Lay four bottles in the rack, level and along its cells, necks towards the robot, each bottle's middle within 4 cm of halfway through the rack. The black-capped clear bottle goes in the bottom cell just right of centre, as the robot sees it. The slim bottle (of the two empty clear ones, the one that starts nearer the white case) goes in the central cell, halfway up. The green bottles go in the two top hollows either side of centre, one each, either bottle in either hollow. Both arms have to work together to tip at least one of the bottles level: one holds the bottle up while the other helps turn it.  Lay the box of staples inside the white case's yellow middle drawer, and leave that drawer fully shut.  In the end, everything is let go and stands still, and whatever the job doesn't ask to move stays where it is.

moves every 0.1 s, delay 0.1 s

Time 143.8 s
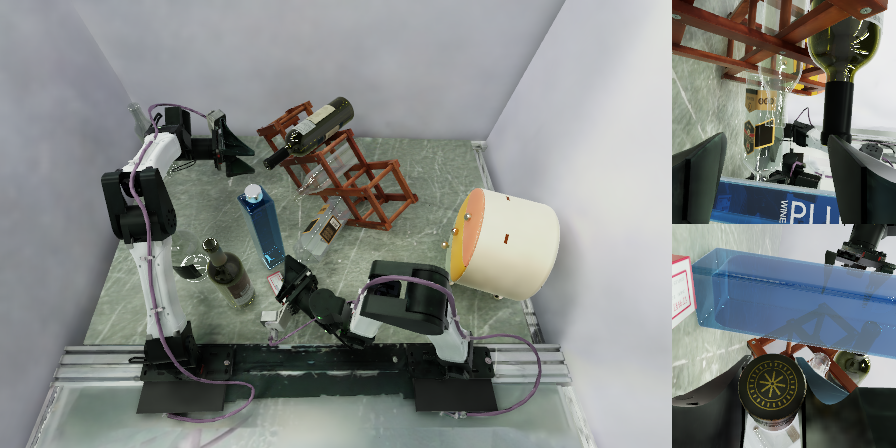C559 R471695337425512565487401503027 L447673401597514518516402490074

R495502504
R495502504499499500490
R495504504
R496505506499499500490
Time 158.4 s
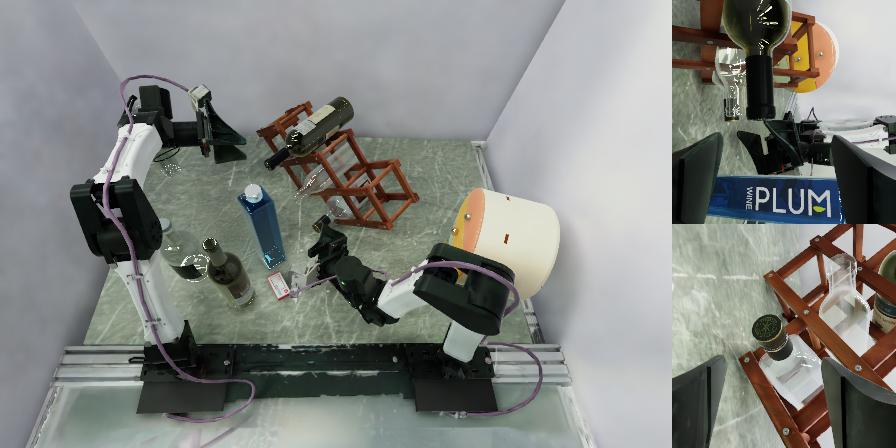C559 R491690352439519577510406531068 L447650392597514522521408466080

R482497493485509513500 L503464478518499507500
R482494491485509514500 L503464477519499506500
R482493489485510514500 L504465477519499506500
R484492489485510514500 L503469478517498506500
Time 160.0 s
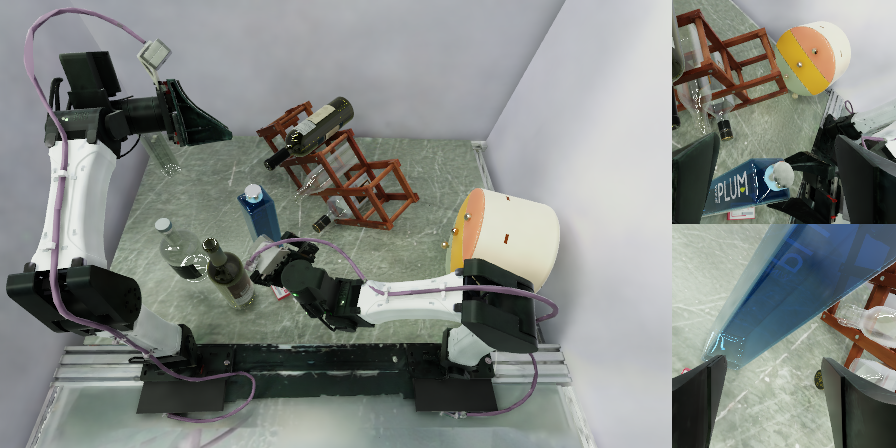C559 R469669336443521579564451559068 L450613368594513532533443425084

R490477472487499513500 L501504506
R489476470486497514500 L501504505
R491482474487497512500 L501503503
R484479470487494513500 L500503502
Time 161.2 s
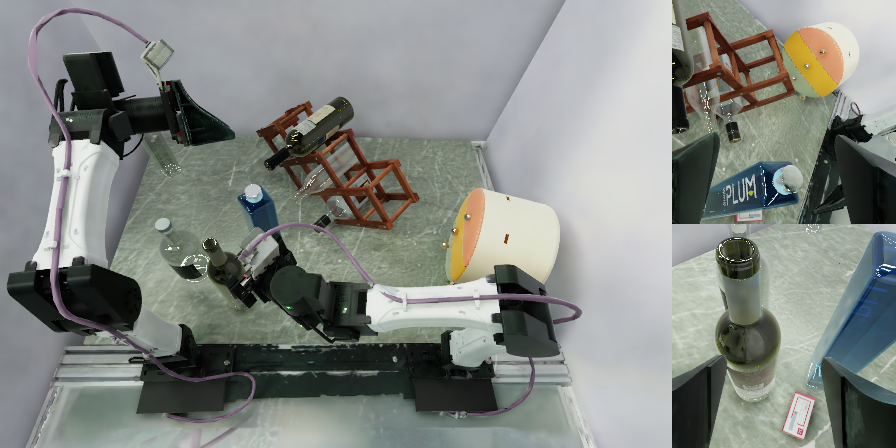C559 R457652318426518565565492576068 L450614369593514533535445424084

R484505496496497501500
R484502497496498501500
R485502498496498501500
R486501498496498501500
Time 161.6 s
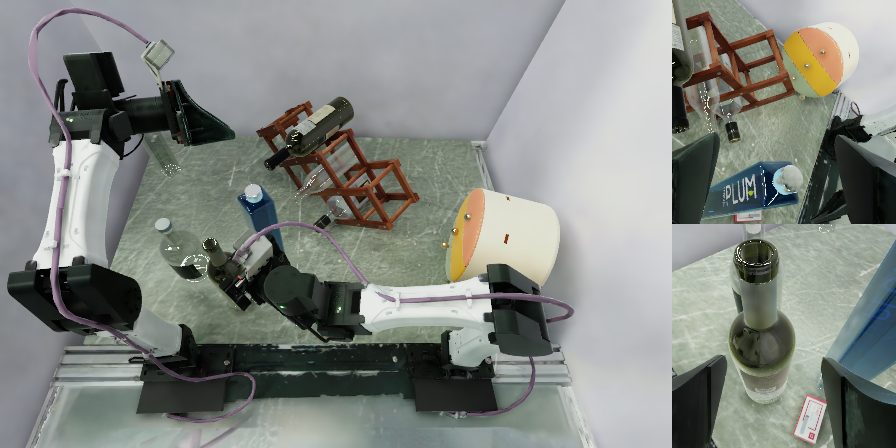C559 R453653317424519563563495578068 L450614369593514533535445424084

R489503499497499501500
R492504499
R493505499
R493504500
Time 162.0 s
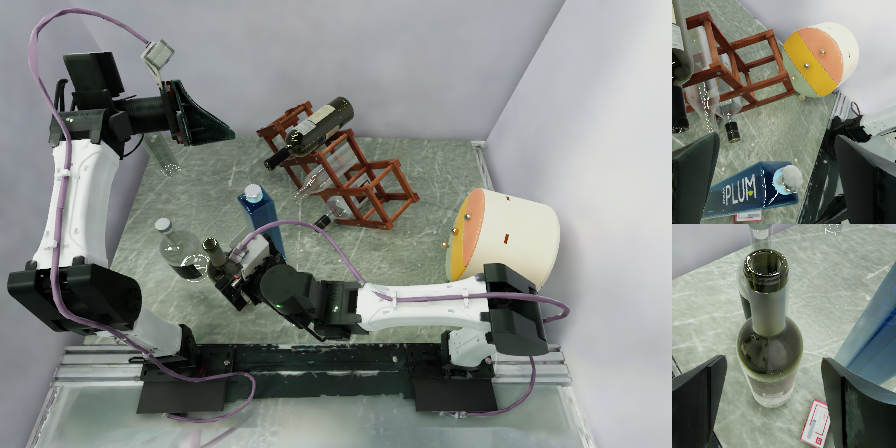C559 R452652317423519561562497578068 L450614369593514533535445425084

R493504500
R494503500
R497501500
hold
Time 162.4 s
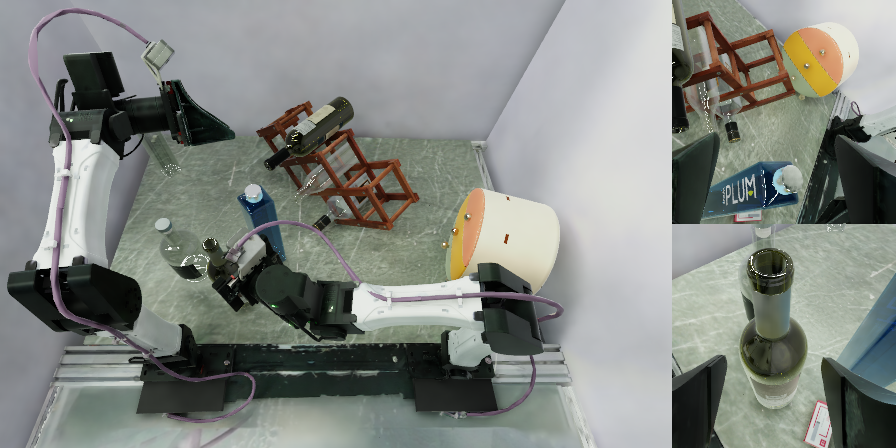C559 R450654317423519561562498578068 L450614369593514533535445425084

hold
hold
hold
R501502500
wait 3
R493502505
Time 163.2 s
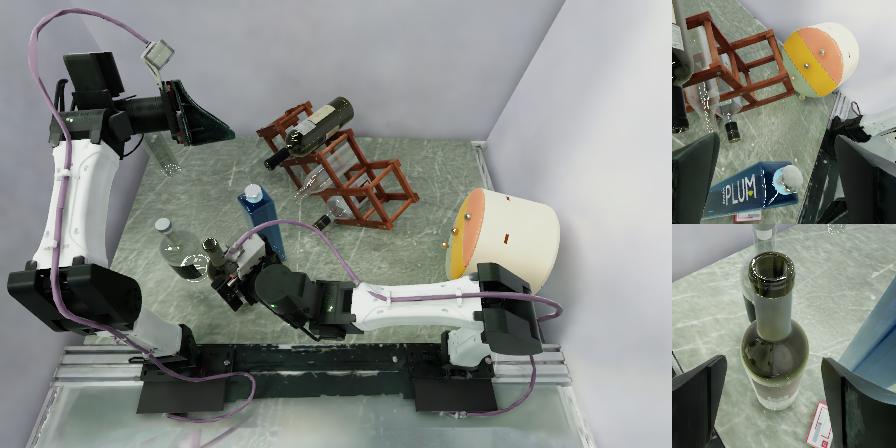C559 R450653317423519561562499578068 L450614369593514533535445425084

R485503510500501499500
R477504515500502499500
R475506519500503499500
R477508521500503499500
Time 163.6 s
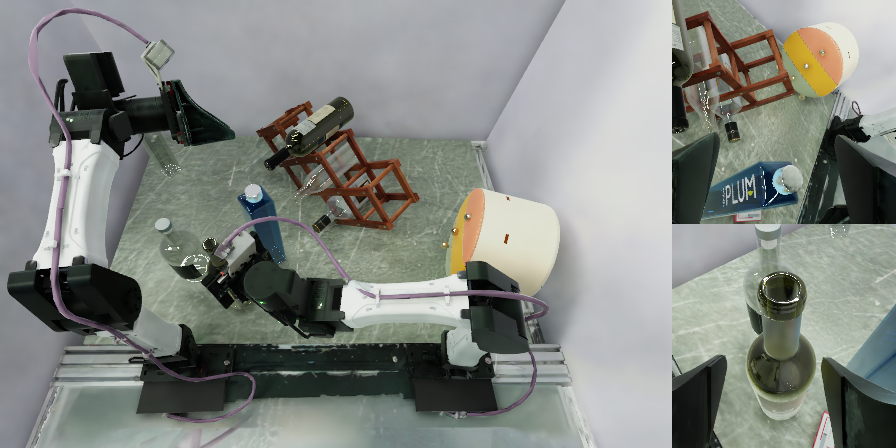C559 R445653318423519561562499578068 L450614369593514533535445424084

R478507521
R478506521
R477506521
R485505516
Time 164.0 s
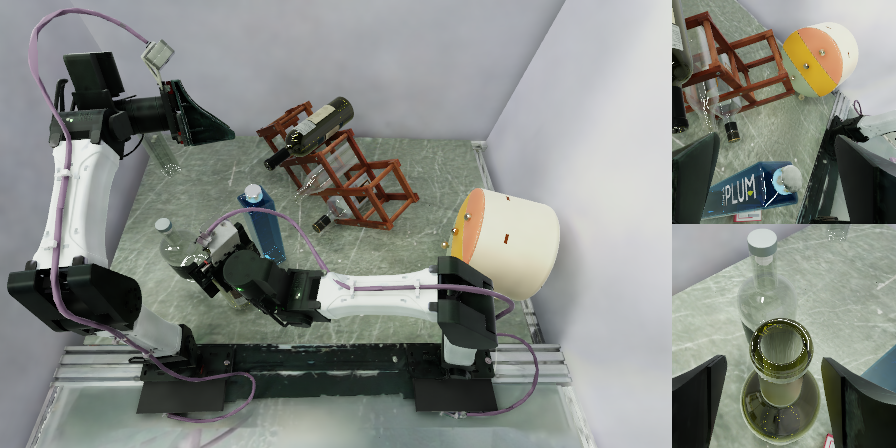C559 R437655324425520563564499577068 L450614369593514533535445424084

R492505509
R499503504
R500500502
R500500502
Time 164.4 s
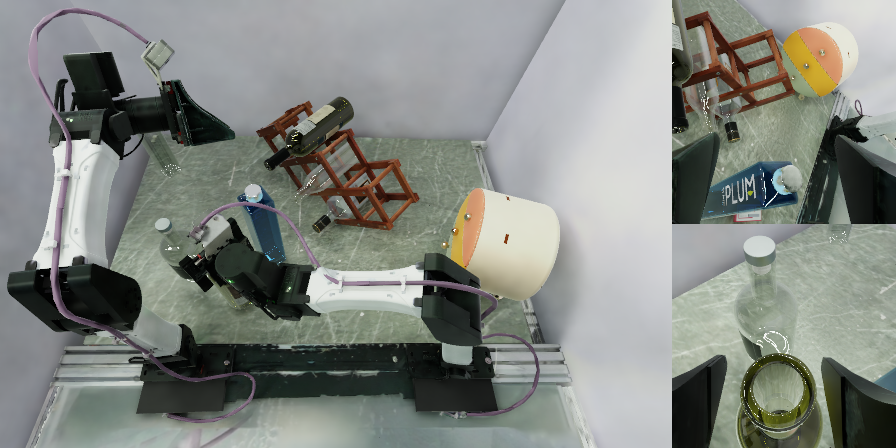C559 R434656327425520563564499577068 L450614369593514533535445424084

R500500503
R500500503501500499460
R500500502501500499460
R500501502501501499460
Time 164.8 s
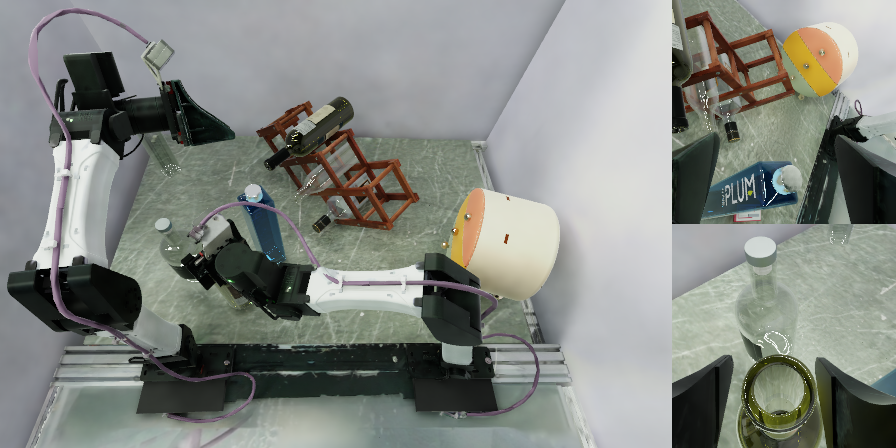C559 R434656327425520563564499577044 L450614369593514533535445425084

R500502501501500499469
R500502500500500499474
R500502499500500499474
R500502499500500500474
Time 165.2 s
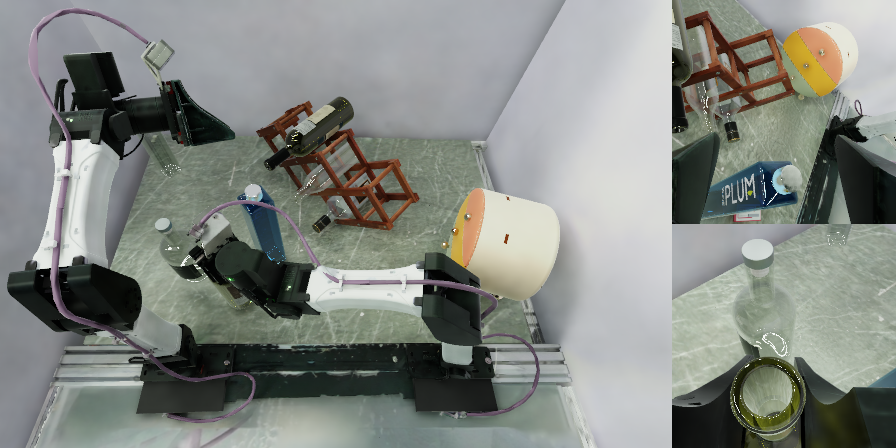C559 R434656327425520563564499577026 L450614369593514533535445425084

R502493499501500502490
R503484498501500504490
R506472497502500507490
R508459497502500510490
R512446496503500513490
R516433495503501517490
R515434495503501517490
R513435496503501518490
R510439498503501518490
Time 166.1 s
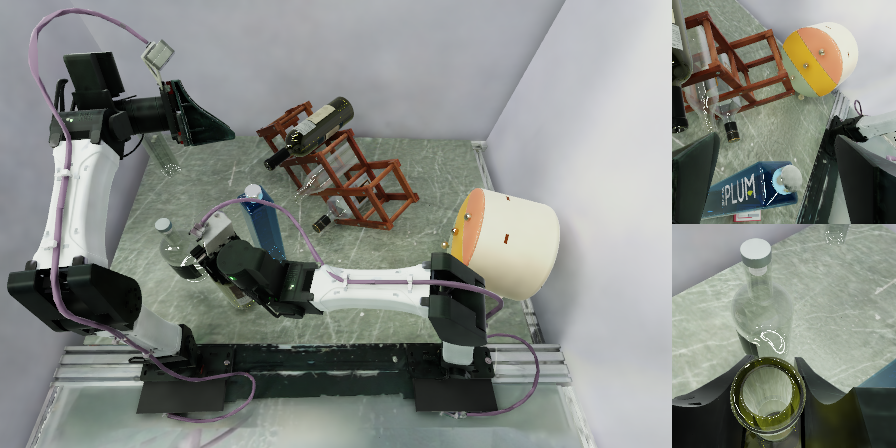C559 R436654327425520563564498577026 L450614369593514533535445425084

R509445498503501517490
R508447498503501516490
R508447498503501516490
R507447499503501516490
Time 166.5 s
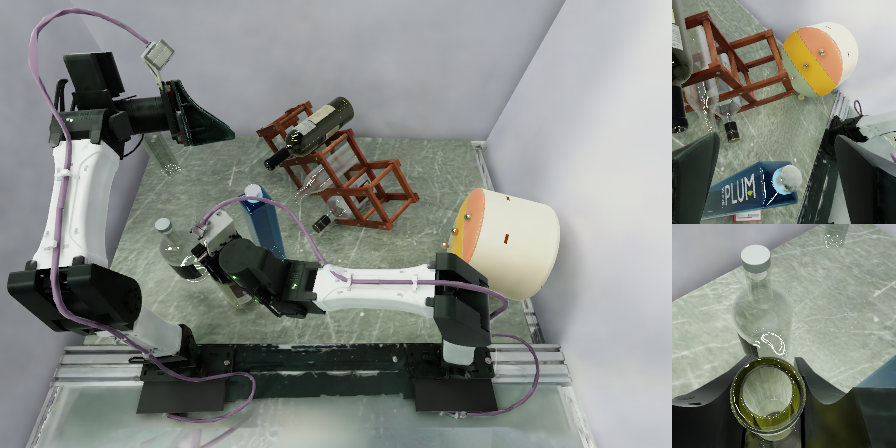C559 R437652327425519563564499577026 L450614369593514533535445425084

R506452500503501515490
R503462501503501513490
R500477501502501509490
R497492501501501505490
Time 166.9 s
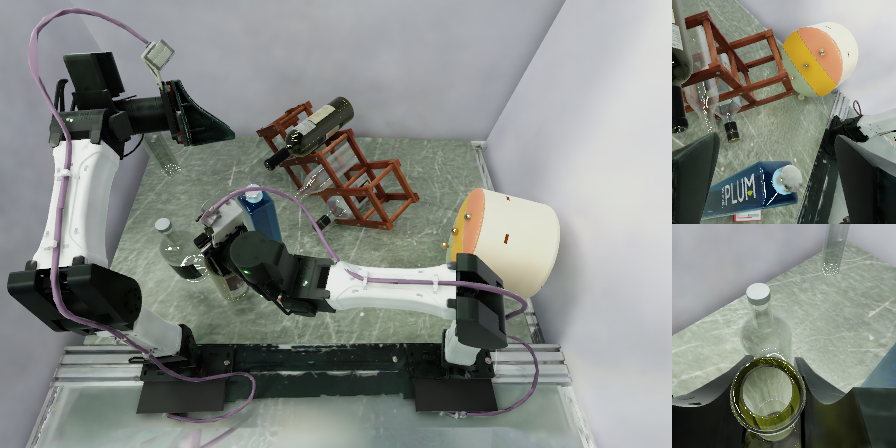C559 R439640327424509564565504576026 L450614369593514533535445425084

R496503500
R497507500
R496508499
R496508499
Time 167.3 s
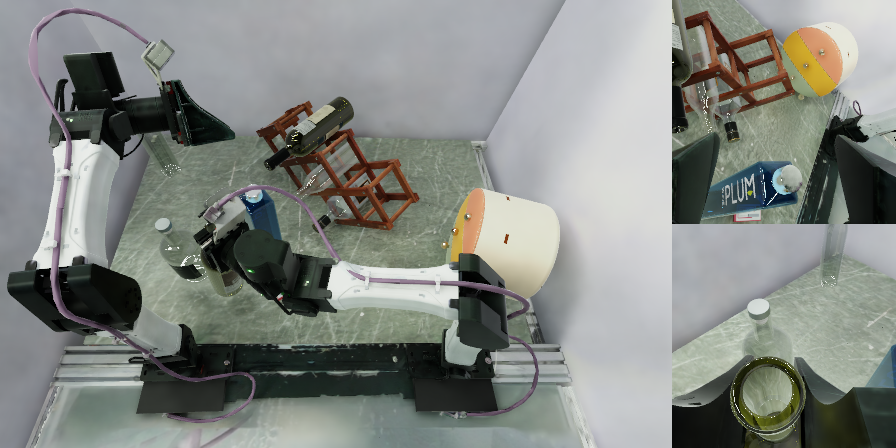C559 R439637327424505565565506575026 L450614369593514533535445425084

R496507499
R496507499
R496507499
R497506499
R498504499
hold
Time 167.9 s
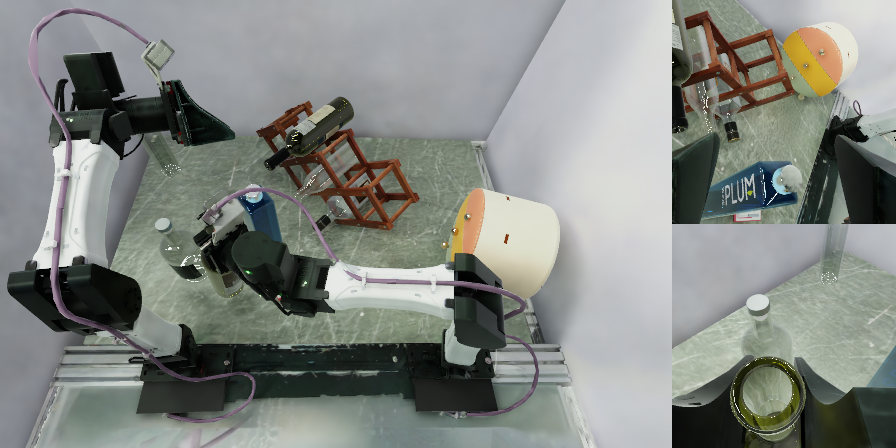C559 R438639327424507565565506575026 L450614369593514533535445425084

R500498499
R500498499
R500498499
R500498499
R506493499497497498490
R513488499494495495490
R524479498493491492490
R535464496493488491490
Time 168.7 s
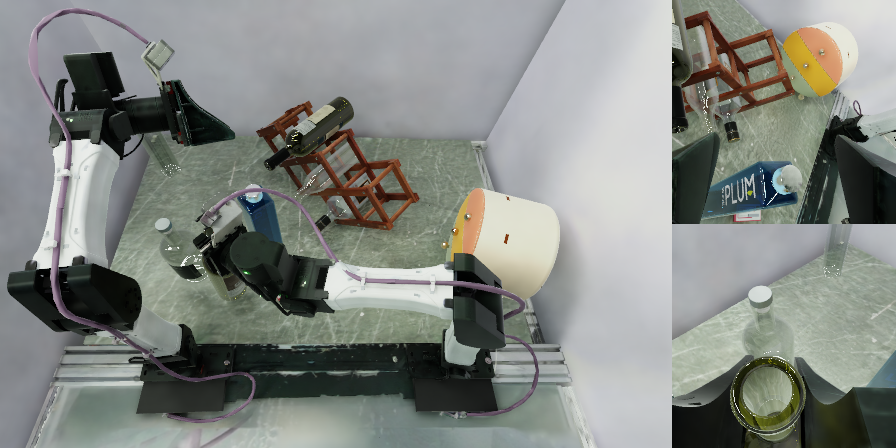C559 R438642326423512562563504577026 L450614369593514533535445425084

R538452498495489495490
R541442498497489498490
R540445495499488498490
R538455493500486496490
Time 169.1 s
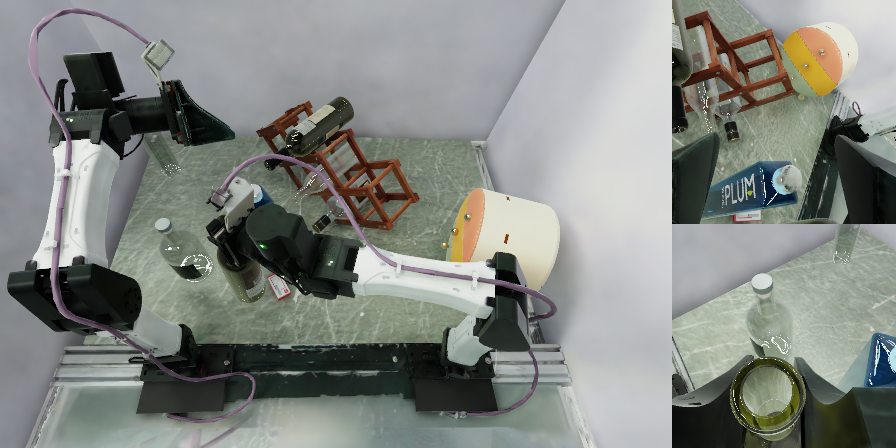C559 R447632326418519554555505583026 L450614369593514533535445425084

R540462493500487494490
R542464494500487494490
R544462493501488495490
R535469493501490497490
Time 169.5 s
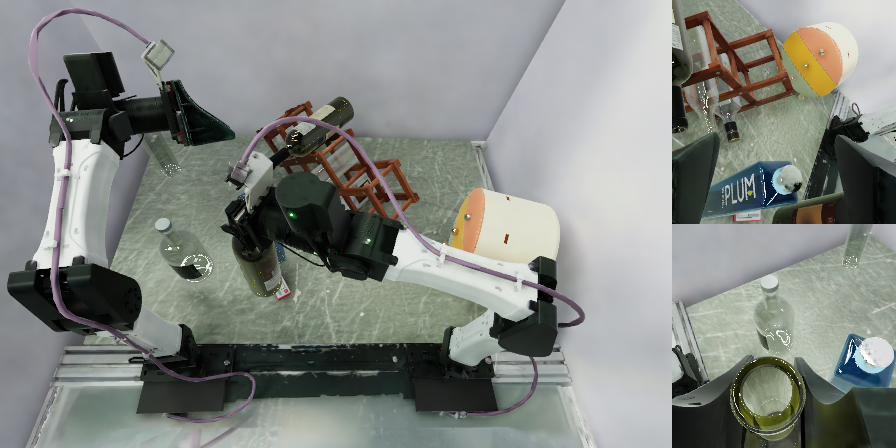C559 R456622325413522544546504589026 L450614369593514533535445425084

R536468491501490498490 L505501493502502501500
R537468489501490498490 L510502486504504501500
R541467489500489497490 L514503480506505501500
R536471491501492498490 L514501480507505501500
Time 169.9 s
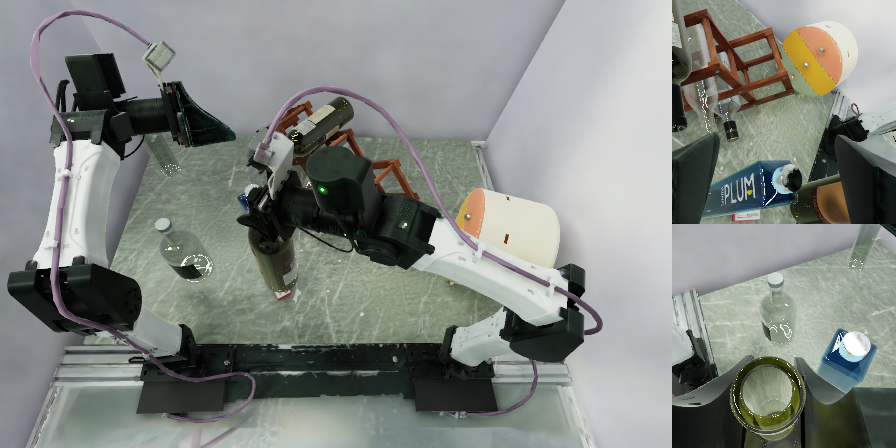C559 R464613324410523536538503592026 L451616368594515532535444425084

R538469489501491499490 L517497474513506502500
R539471486501490499490 L518495470517508503500
R543471485500489498490 L522499464519509503500
R536478487500491498490 L518497472517508502500
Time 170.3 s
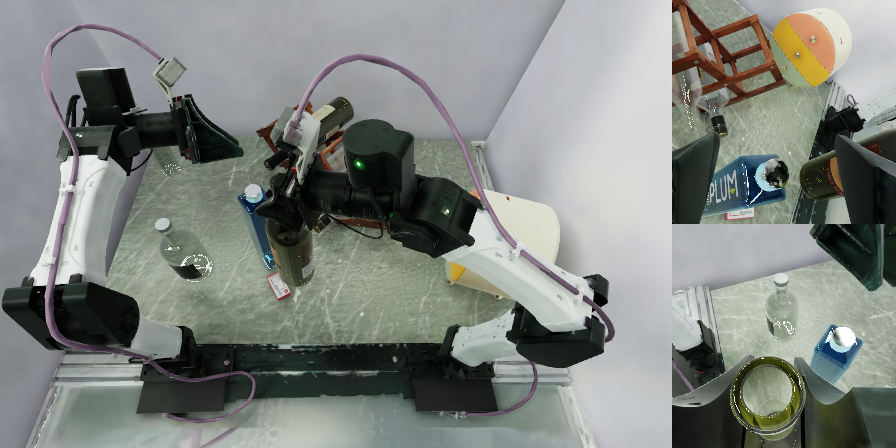C559 R473604323407522530531502595026 L456618361595514528531447421084

R535475488501493500490 L515499474516507502500
R532475489502494501490 L514500477516507502500
R534472493502495501490 L515504473516507502500
R536468496503497502490 L517504469517508501500
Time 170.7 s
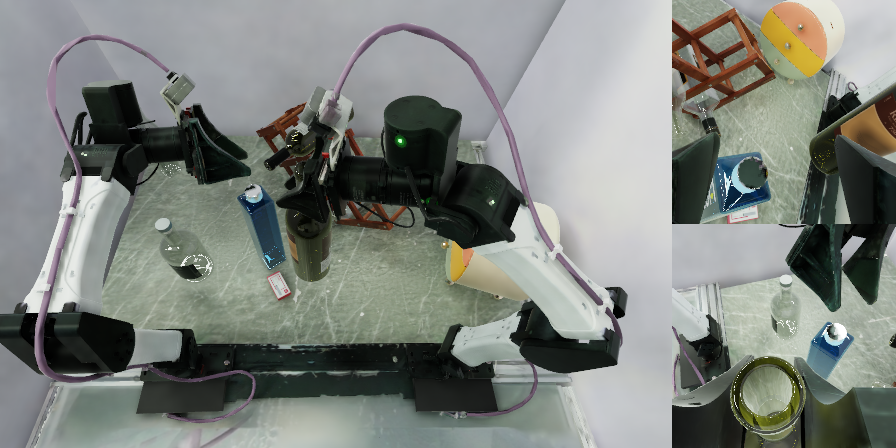C559 R481596322406520526527501596026 L460619353596513523526455414084

R528476495502497502490 L517504464520509501500
R518488493500497500490 L517505461522510501500
R509501492499496498490 L516506463521510500500
R505506494498497497490 L515509463522510500500
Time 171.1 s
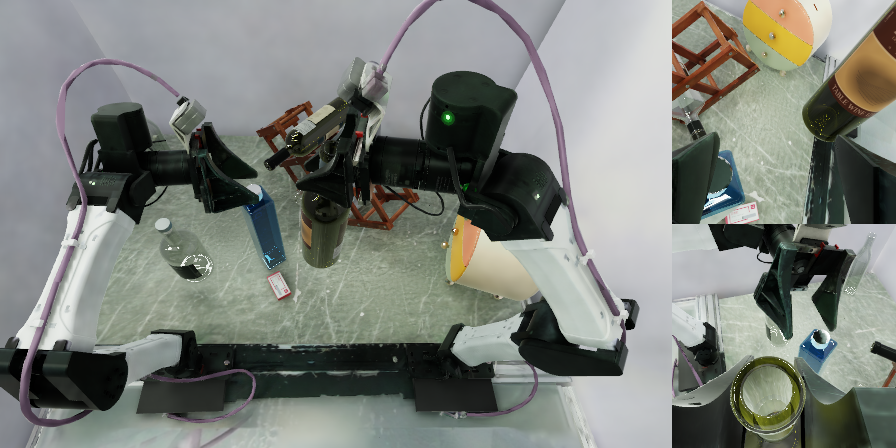C559 R488588322405515526526499597026 L466622341598512516519466408084

R505505497498498497490 L514512463522511499500
R505503498 L513512466521510499500
R504503499 L515512469520510499500
R503501499 L517511474520509499500
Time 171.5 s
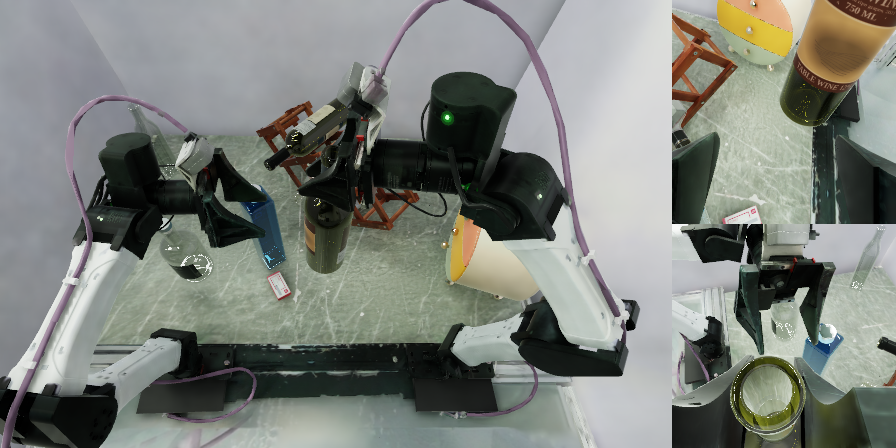C559 R489589321404517524524500597026 L470626329599510507509480402084

L518511479518508499500
L514509487515505499500
L513505496513501499500
R499499502 L513503502511499500500
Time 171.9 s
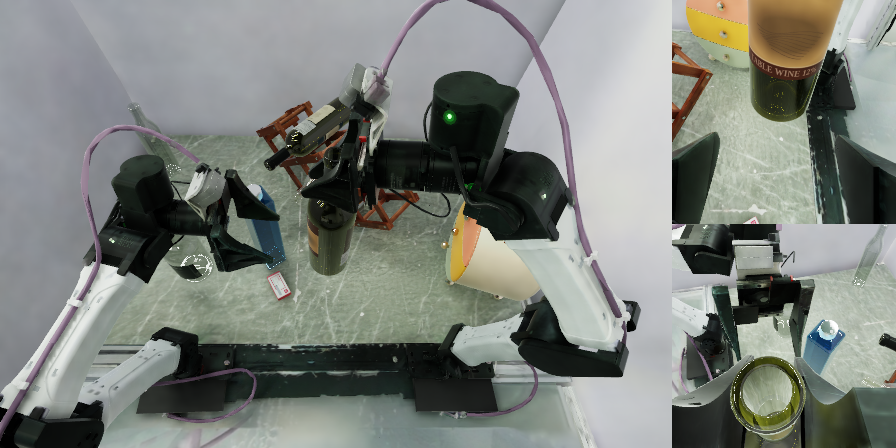C559 R489589320404518523523500597026 L475630321600509497498492400084

R499499502 L514503504509498500500
R499500502 L513503506508498500500
R498501501 L512504507507497500500
R498502501 L511504507506497500500
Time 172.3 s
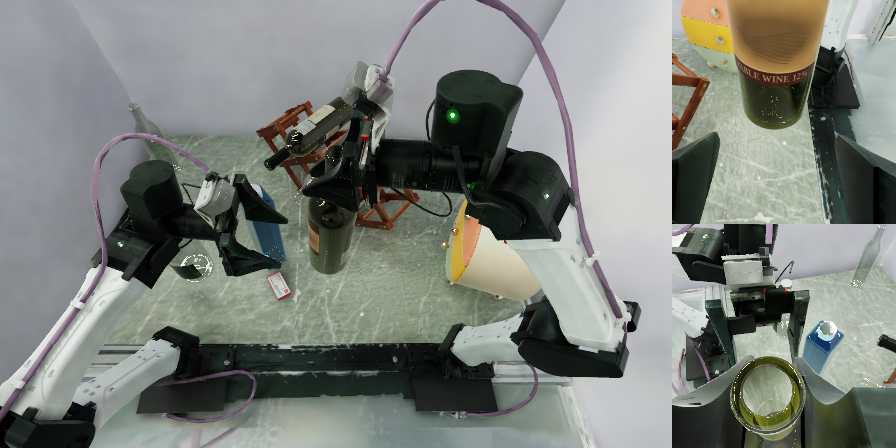C559 R490588321404518523524500597026 L479631319599509495495497400084

R498502501 L511503506506497499500
L510504506506497499500
L508503507505497499500
L505501507504497500500
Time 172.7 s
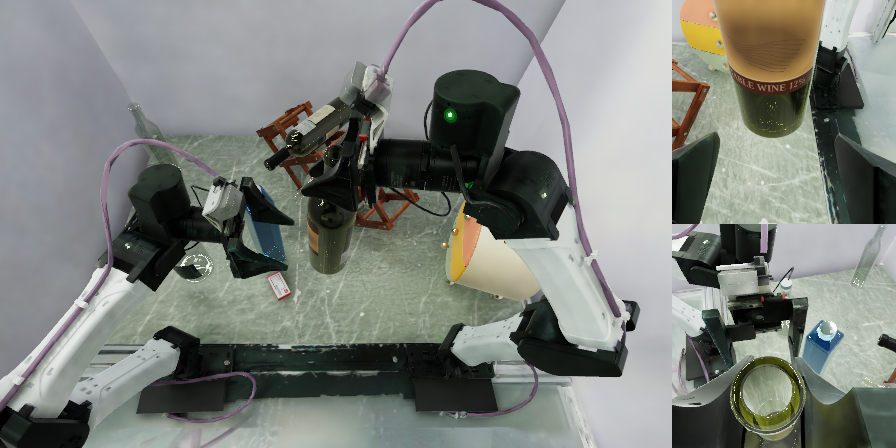C559 R489589321404518523524500597026 L481632319599509494494500400084

L503500507504497500500
L502500506503497500500
L502499506503497499500
L502499505503497499500
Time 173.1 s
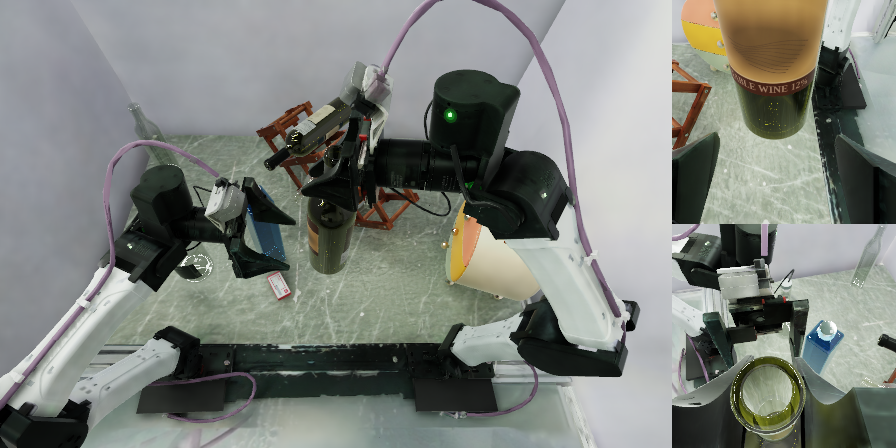C559 R489589321404518523524500597026 L482632319599509495495501400084

L502499505503498499500
L502501503
L501501502
hold
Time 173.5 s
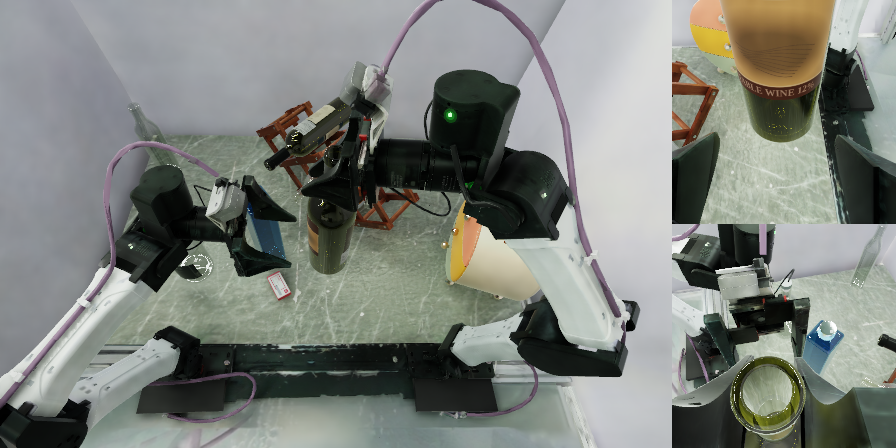C559 R489589321404518523524500597026 L482631320600508497497504400084

hold
hold
hold
hold
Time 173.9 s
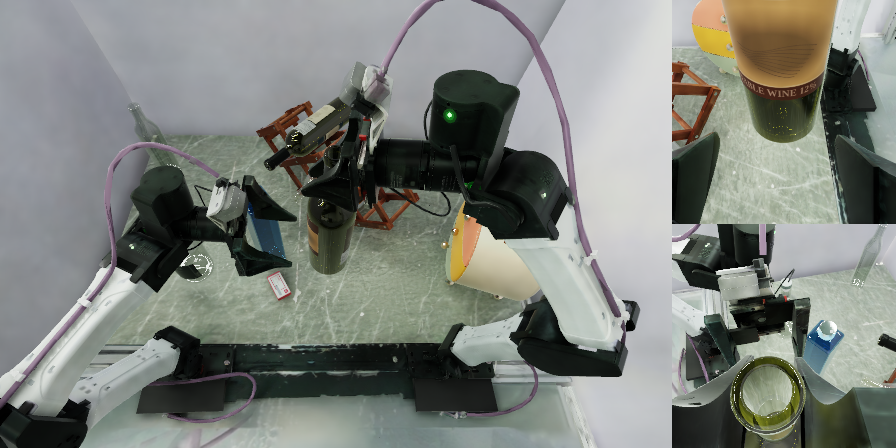C559 R489589321404518523524500597026 L482632320600508497497504400084

hold
hold
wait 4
L509501499
L518501499
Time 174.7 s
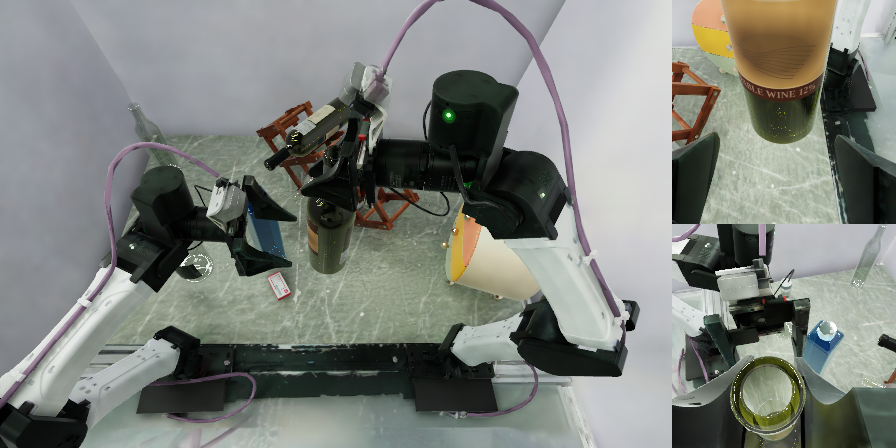C559 R489589321404518523524500597026 L482632320600508497497504400084

L526501499
L529501503
L520499506500495500500
L518496508501495499500
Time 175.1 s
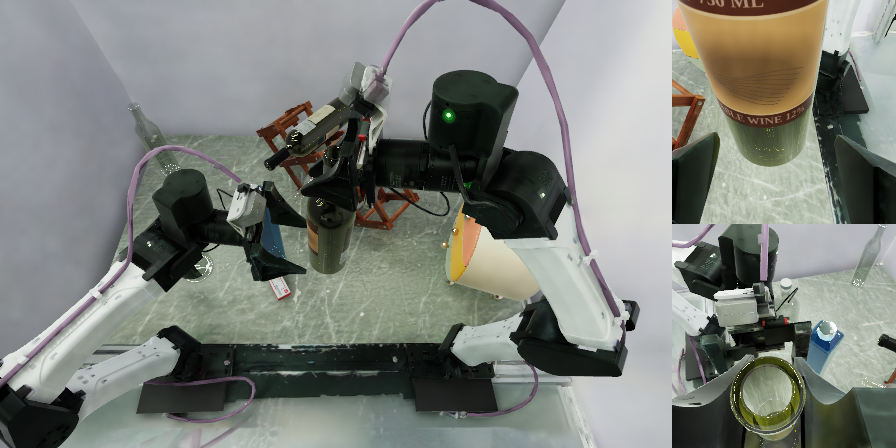C559 R489589321404518523524500597026 L490634318599510492492503400084

L515493508501495499500
L517492506502496498500
L512491506501496498500
L510487505502496497500
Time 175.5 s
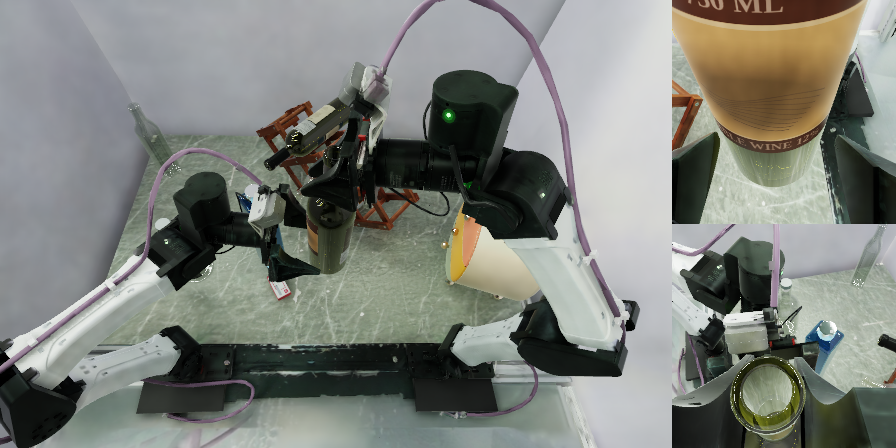C559 R489589321404518523524500597026 L495636319599512494494501400084

L508485505503497497500
L510486504503498497500
L511486504502498497500
L511484505503498497500
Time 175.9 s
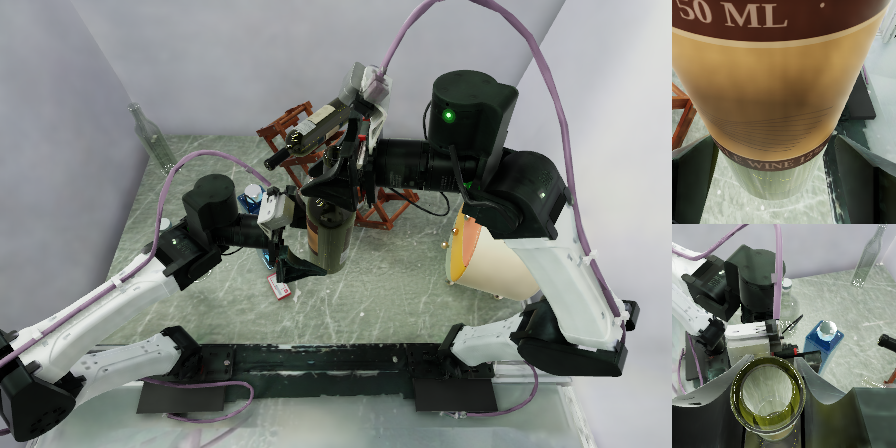C559 R489589321404518523524500597026 L498638319599513495495500400084

L511482504503498496500
L507480504504498496500
L504480504504498495500
L502479504504498495500
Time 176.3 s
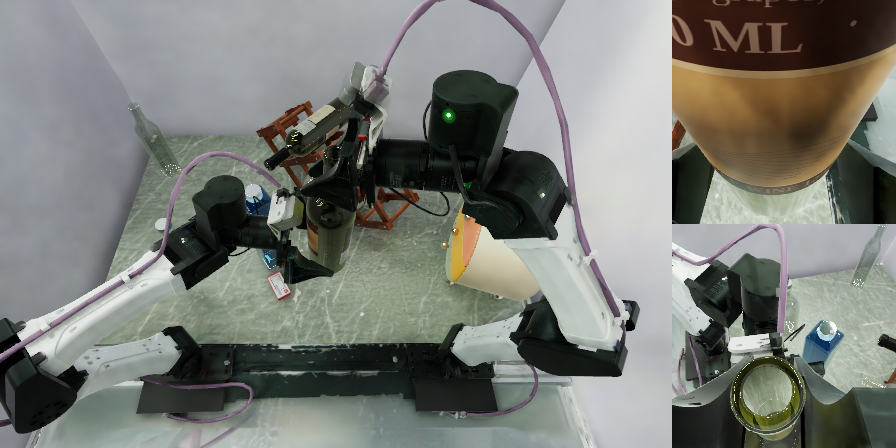C559 R489589321404518523524500597026 L501638319599513495495500400084

L502479504504498495500
L501481503503498496500
L501481503503498496500
L501483502503499497500
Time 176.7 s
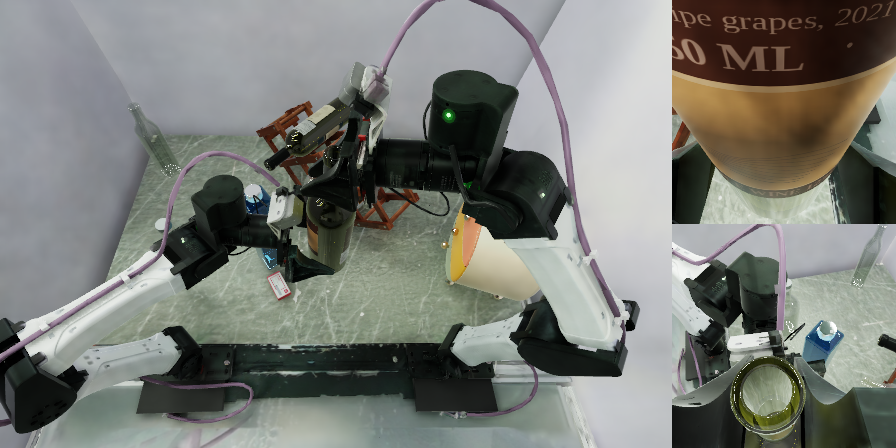C559 R489589321404518523524500597026 L501637320599512496496501400084

L501488501502499498500
L500494500
hold
hold
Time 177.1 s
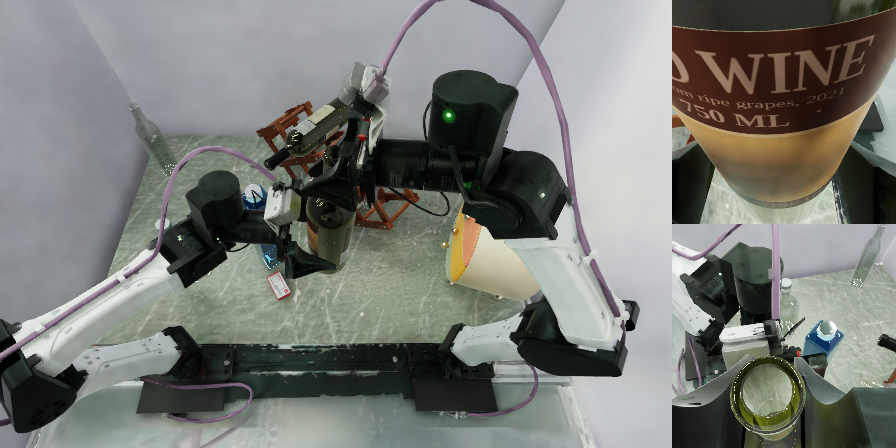C559 R489589321404518523524500597026 L501633320600509497497504400084

hold
hold
hold
hold
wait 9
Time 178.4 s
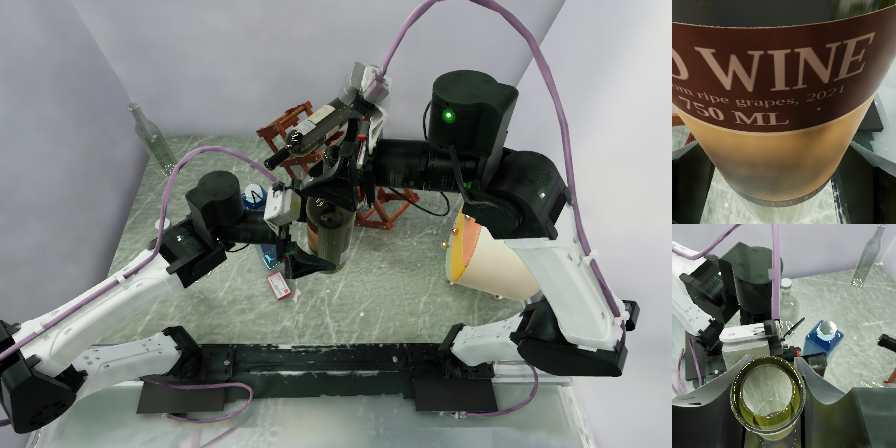C559 R489589321404518523524500597026 L501633320599510497497503400084

hold
L500501500500500500460
L500500500500500500460
L500500500500500499460
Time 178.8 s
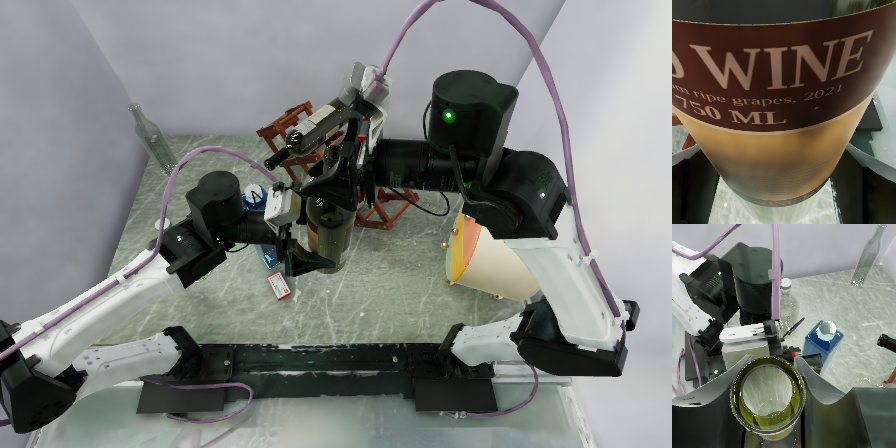C559 R489589321404518523524500597026 L501633320599510497497503400074

L500500501500500499460
L500500501500500500460
L500500501500500499460
R500500499504500500490 L501501505504499499490
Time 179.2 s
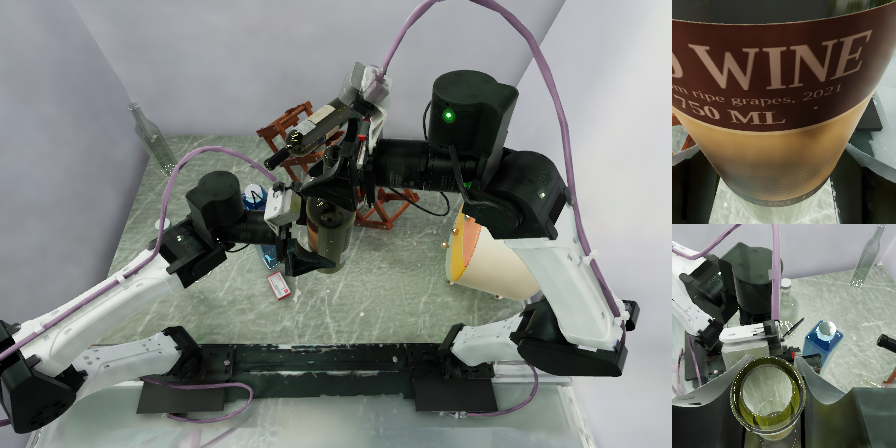C559 R489589321404518523524500597026 L501633320599510497497503400074

R500501499508500499490 L502502509507499498490
R500501498515500498490 L503502515512499497490
R500502499521500496490 L505502520517499496490
R499501499526500496490 L506501524521498495490
R499501500529500495490 L506501527523498495490
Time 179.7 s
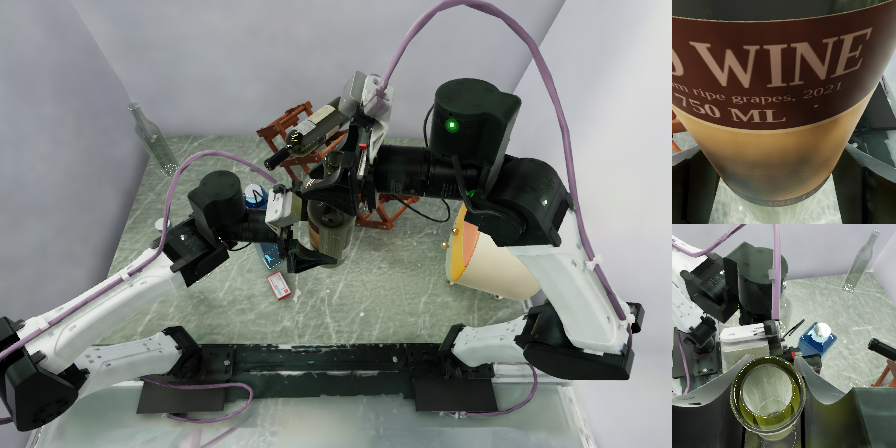C559 R489589320404517524523490597026 L502633323600509498497512401074

R498501500531500495490 L505499527523498494490
R498500500531500495490 L505497527524498494490
R498499499532499496490 L504495526524498495490
R498498499532499496490 L503493525524498495490
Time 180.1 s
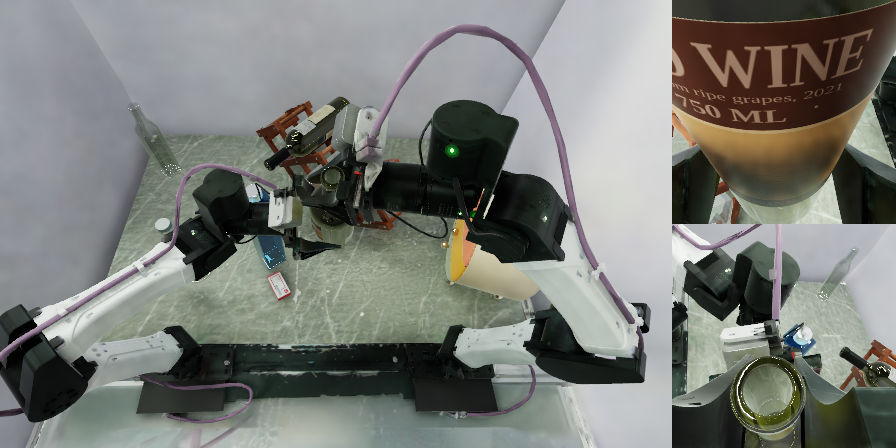C559 R489591317405515526520468593026 L503633330600504502500534406074

R498497498532499496490 L502491524524498496490
R498496498533499496490 L502488523524498496490
R498495498533499497490 L501486521524498496490
R499494497533499497490 L501484521524499496490
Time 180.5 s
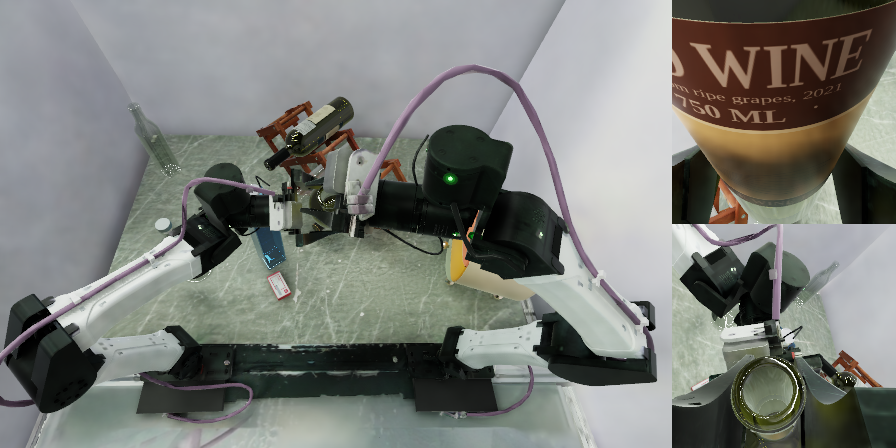C559 R488593315404513526516448584026 L504630337600499505505554416074

R499493497534499497490 L501481519525499497490
R499491497534499498490 L500479518525499497490
R499491495535499498490 L500477516525499497490
R499491495535499498490 L499477514525499498490
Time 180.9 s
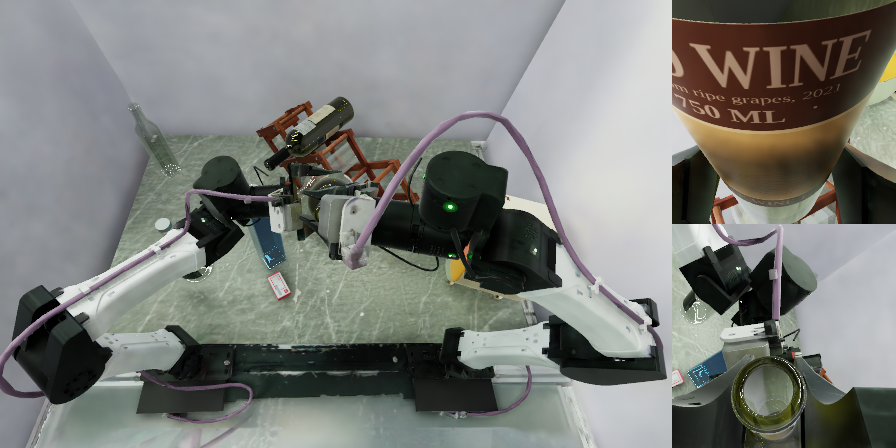C559 R488595312404510527512430570026 L504626343600495507509571430074

R499491494535499498490 L499475512525499498490
R499490494535499498490 L498473511525499498490
R499491494535498498490 L498473509525499498490
R499491493535498498490 L498472507525499498490
